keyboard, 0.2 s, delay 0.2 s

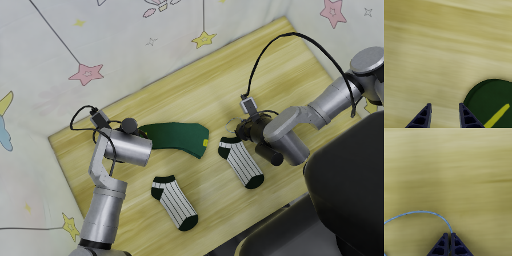R 180 990 292, -26 83 49, 89 0 46, 5. L -228 928 209, -27 91 30, 75 0 66, 27. Camera 1002, 0 97 26, 100 0 0

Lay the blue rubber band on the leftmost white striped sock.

R> d1 r22 l1 x5
